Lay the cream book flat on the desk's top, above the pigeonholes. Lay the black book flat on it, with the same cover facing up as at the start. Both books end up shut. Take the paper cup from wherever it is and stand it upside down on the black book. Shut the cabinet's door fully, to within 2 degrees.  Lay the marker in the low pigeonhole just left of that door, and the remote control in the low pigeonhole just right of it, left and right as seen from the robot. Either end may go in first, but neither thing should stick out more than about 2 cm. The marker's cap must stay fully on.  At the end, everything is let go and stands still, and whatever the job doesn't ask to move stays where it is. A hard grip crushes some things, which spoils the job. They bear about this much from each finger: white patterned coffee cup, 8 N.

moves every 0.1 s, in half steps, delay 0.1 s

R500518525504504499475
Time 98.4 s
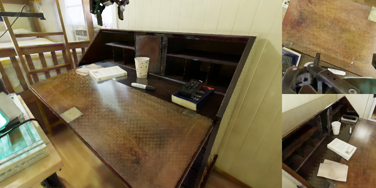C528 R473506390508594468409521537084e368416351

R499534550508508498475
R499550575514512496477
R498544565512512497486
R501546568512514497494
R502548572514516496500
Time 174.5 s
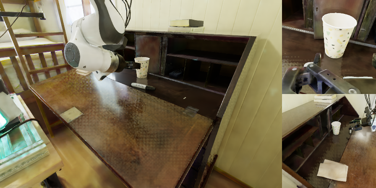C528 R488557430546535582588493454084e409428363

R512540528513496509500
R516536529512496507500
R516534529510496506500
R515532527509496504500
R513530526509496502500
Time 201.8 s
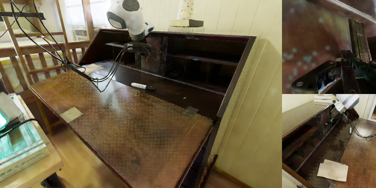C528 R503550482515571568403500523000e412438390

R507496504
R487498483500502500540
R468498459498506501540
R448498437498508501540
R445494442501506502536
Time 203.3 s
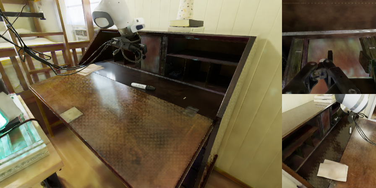C528 R500550461536584541429496571047e400431390

R459500416488552518500
R457502414488554518500
R455510415490556517500
R450518414492556517500
R450530414495556514500
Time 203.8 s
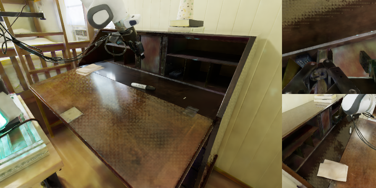C528 R499548451543587522457498590047e390430395

R454540413495556512500
R456550410494558508500
R460556409493558506500
R462558409492558502500e438532562
R463560408492560502500
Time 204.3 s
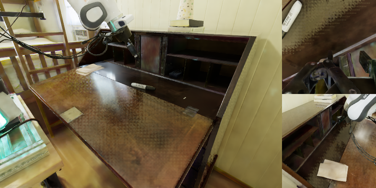C528 R495550442549587508490497599047e377432402

R466560403492560500500
R467558399490560501500
R468556401490558501500
R471552404492554502500
R472548410492548502500
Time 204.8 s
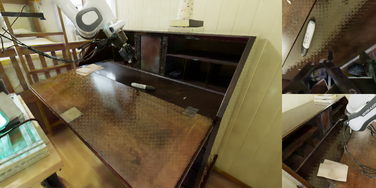C528 R491555434553584490522497598047e366440413

R475542422493536506500
R476538426493532506500
R475536428496530507500
R473536430496530509500
R473538430496530509500
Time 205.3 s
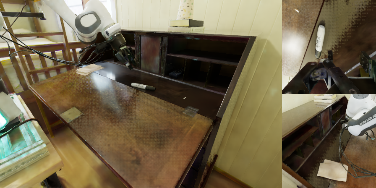C528 R491557430554582481536497593047e360447419

R472538431496530509500
R474538434496528509500
R476534440497522511500
R477532444497518511500
R476530448497514513500
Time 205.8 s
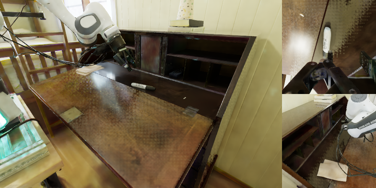C528 R490558427554581476545497589047e357451422

R476530448498514515500
R474530449500512515500
R475530451500512515500
R480526456499510513500
R485518467498504509500
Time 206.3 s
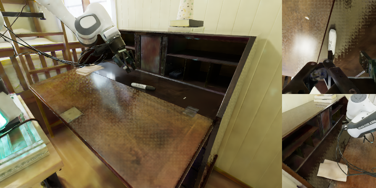C528 R488560424551582474549498587047e357452422

R493510481500500506500
R498506492
hold
R499502504
R498502507
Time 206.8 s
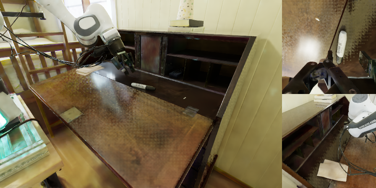C528 R487562420548583472550501587047e357451422

R498502509
R498502507
R498502507
R499502504
hold
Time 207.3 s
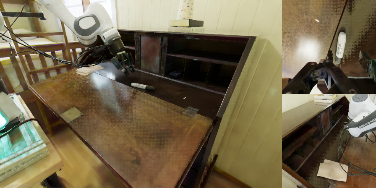C528 R487562420547584473550500587047e358451422

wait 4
R504498501
R504498501
R504498501
R513520495
R520536491
R523544486
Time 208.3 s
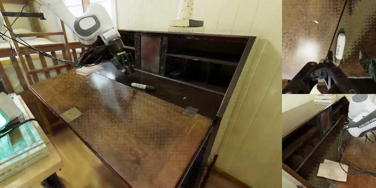C528 R487563421547584473550500587047e359450422

R523544486498498499500
R522536488
R517532493
R515526494
R511520495
